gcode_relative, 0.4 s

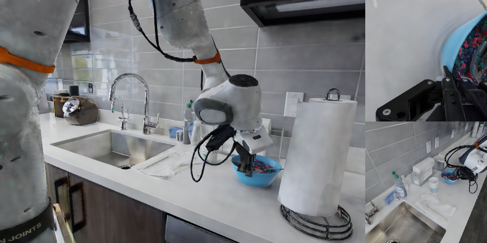R 610 -76 58, 42 14 -90, 86 27 44, 4. Camera 20 -437 370, 62 76 -21, 78 -63 3

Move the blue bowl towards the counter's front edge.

G91 G1 X0.4 Y0.3 Z22.5 A0.6 B-2.0 C-0.3 S0.2
